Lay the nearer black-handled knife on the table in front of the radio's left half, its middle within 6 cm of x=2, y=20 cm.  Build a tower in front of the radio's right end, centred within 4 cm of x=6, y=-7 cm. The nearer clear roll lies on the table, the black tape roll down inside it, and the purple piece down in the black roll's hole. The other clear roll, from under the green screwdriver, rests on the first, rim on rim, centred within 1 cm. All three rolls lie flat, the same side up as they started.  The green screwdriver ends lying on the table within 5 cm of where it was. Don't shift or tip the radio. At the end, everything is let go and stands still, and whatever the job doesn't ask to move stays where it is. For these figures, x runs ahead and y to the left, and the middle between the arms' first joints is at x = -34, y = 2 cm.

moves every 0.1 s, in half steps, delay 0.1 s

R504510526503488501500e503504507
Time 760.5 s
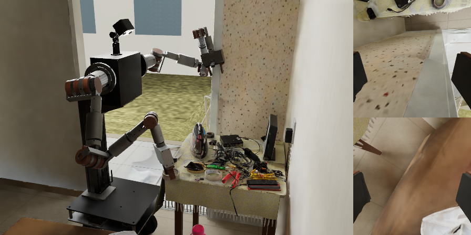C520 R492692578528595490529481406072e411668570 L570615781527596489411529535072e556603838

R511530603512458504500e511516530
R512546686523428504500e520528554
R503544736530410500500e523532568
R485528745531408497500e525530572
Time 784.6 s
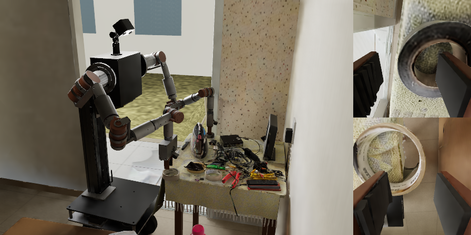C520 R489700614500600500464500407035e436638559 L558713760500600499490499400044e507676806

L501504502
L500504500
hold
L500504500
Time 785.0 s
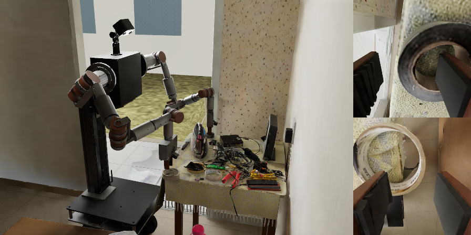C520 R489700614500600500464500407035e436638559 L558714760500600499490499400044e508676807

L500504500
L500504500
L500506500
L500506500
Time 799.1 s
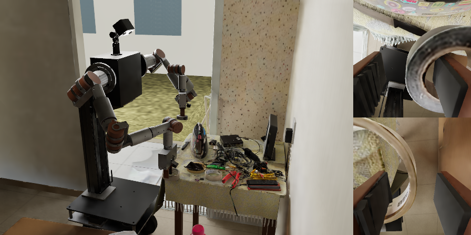C520 R488711611500600500464500407024e432641558 L510669721502599490498490401039e528649781

R500500500500500500486
R500500500500500500493
R500500500500500500493
R500500500500500500493
R499468503
R500434504
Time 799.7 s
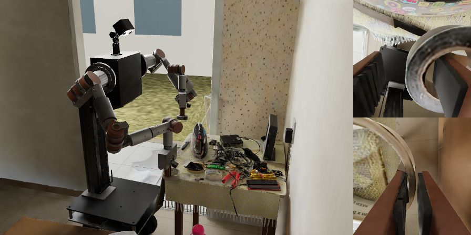C520 R487710611499600500464499407008e433641558 L510669721502599490498490401039e528649781

R494428536
R485434568
R491462544
R502490510
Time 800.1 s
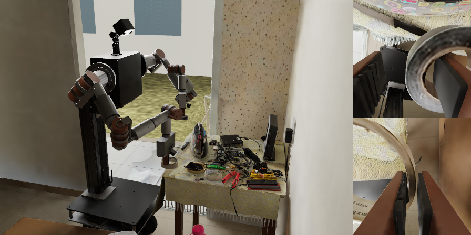C520 R486698618499600500463499407008e438639560 L510669721502599490498490401039e528649781

hold
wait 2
R509502512e505504509
R526510540502502499493e527514533
R546516577e549522563
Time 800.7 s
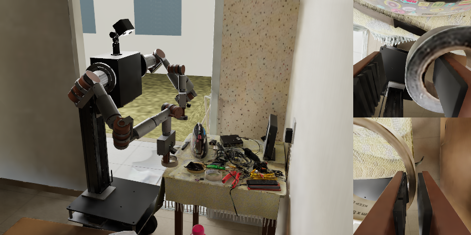C520 R487697622499600500464500407007e441639564 L510669721502599490498490401039e528649781

R557518607504500500493e566524591
R558516626e570520608
R549514631e568514618
R538508625497498499493e557506613
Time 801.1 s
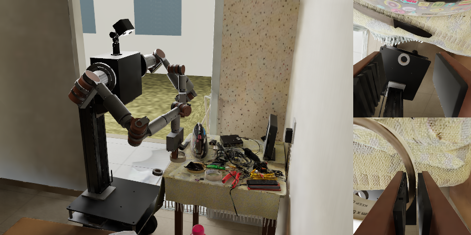C520 R499701644499600502463501407007e453644582 L510669721502599490498490401039e528649781

R525504602e544500595
R513500563e524498559
R505498524e509500524
R502498506
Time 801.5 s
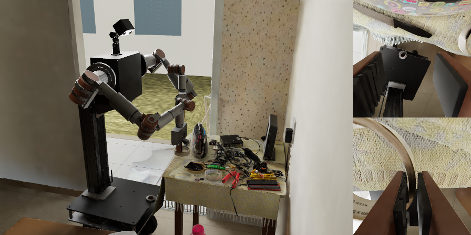C520 R504702663500600501464501407007e461644599 L510669721502599490498490401039e528649781

hold
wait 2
R494502479e493500481
R481502426e472502431
R461502374e443498382
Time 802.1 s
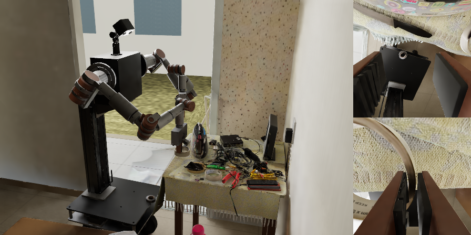C520 R503702658500600501464501407007e459644595 L510669721502599490498490401039e528649781

R444500350e425490362
R438496363e422482378
R453496409e445484420
R480498463e478492470
